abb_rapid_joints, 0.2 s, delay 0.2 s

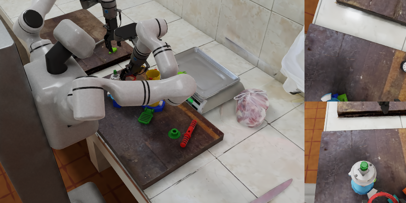R joints 67 85 -100 -102 -89 -94 170, 270 21 232, -2 48 -88, 100 2 -1, 50. L joints -75 -52 117 91 73 105 14, 310 199 261, 3 -3 -100, 95 31 2, 48. Camera -221 -833 1010, 42 60 -68, 82 -58 0
T_ROB_R: MoveAbsJ [67.4,84.7,-99.9,-102.2,-89.3,-94.2,170.3], vmax, fine, tool0;
T_ROB_R: g_MoveTo 49.6;
T_ROB_L: MoveAbsJ [-75.4,-52.0,117.4,90.6,72.7,104.8,14.1], vmax, fine, tool0;
T_ROB_L: g_MoveTo 48.3;

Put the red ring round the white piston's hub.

T_ROB_R: MoveAbsJ [65.9,86.2,-100.8,-104.8,-90.1,-93.0,169.4], vmax, fine, tool0;
T_ROB_R: g_MoveTo 35.8;
T_ROB_L: g_MoveTo 48.4;
